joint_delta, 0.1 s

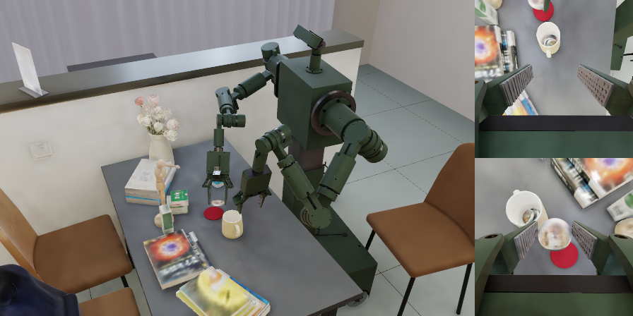R joints 166 -108 6 60 67 -62 -166, 466 121 115, 20 47 -86, 90 -44 -3, 58. L joints -135 -67 123 -119 -67 121 19, 400 313 220, 2 -26 -97, -100 -8 0, 76. Camera 872 1471 1302, -28 -78 -56, -94 34 0

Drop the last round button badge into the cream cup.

R500439465485475569499496 L500500500500500500500501
